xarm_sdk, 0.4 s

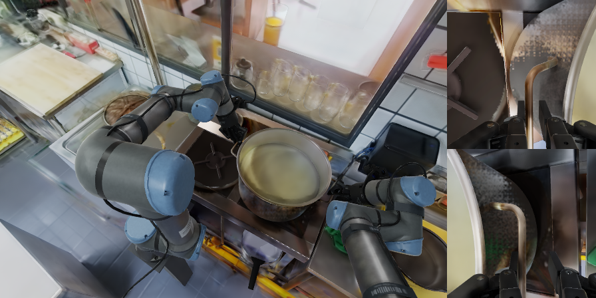R 454 -206 188, 18 42 -89, -1 -90 -43, 32. L 471 208 200, -1 -42 -91, -2 -91 42, 16. Camera -88 -62 1006, 50 31 -81, 53 -85 0
right.set_servo_cartesian([454.4, -206.4, 187.9, -154.1, -9.2, -5.3])
right.set_gripper_position(313)
left.set_servo_cartesian([470.7, 208.0, 200.0, 155.4, -0.2, -1.1])
left.set_gripper_position(159)

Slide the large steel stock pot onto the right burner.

right.set_servo_cartesian([453.5, -212.7, 186.1, -154.5, -9.0, -5.5])
right.set_gripper_position(309)
left.set_servo_cartesian([470.5, 202.6, 200.3, 155.1, -0.3, -1.3])
left.set_gripper_position(150)
